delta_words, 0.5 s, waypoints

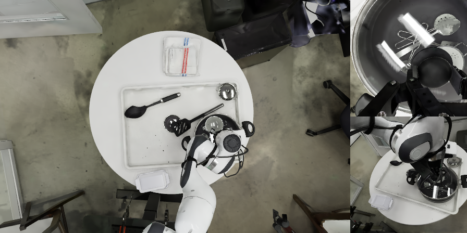R 223 1367 -44, 3 100 3, -82 1 57, 46. Camera 1526, 0 100 4, 100 0 0

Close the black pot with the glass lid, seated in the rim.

R up 5 away 2 tipaway 0 close 41
